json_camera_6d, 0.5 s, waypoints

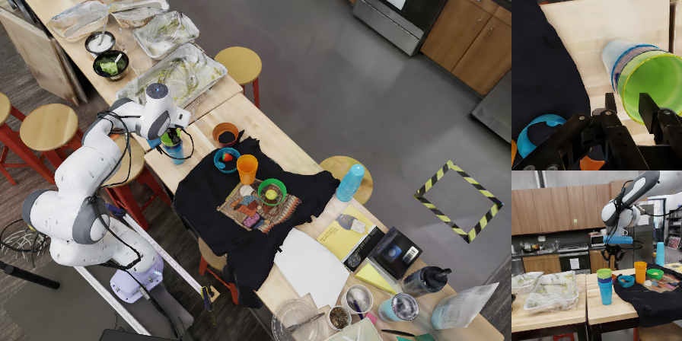R -334 -129 1434, -7 37 93, -55 -79 27, 29. Camera 1449, 1 -47 -89
{"arm": {"position": [-0.334, -0.129, 1.434], "rotation": [-0.833, 0.489, -0.258, -0.548, -0.790, 0.274], "gripper": 0.029}}

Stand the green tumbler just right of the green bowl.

{"arm": {"position": [-0.336, -0.119, 1.469], "rotation": [-0.833, 0.486, -0.265, -0.548, -0.790, 0.275], "gripper": 0.030}}
